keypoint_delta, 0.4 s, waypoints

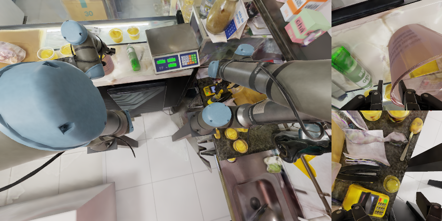R 441 740 392, 7 97 -24, -83 -8 -55, 81. L -298 604 540, -3 87 50, -100 -6 4, 31. Camera 751, 7 95 31, 100 -8 0

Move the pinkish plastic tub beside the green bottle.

R500500500496500497504500502 L499500500533502499471498501
